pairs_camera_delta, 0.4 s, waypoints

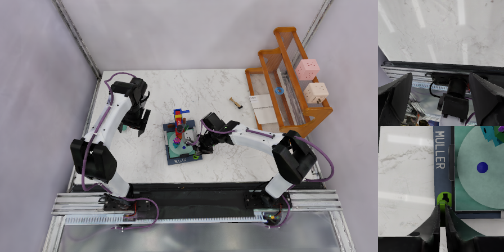R 36 124 950, -67 48 57, -16 -84 52, 6. L -248 21 880, -21 42 88, 96 25 11, 71. Camera 953, -1 -50 -87

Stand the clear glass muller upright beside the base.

R: position x=-8 y=+2 z=+12 rotation rx=+0.7 ry=+0.0 rz=+0.5 grip=-6 | L: position x=-36 y=-33 z=+52 rotation rx=+0.0 ry=-0.7 rz=-2.4 grip=+1
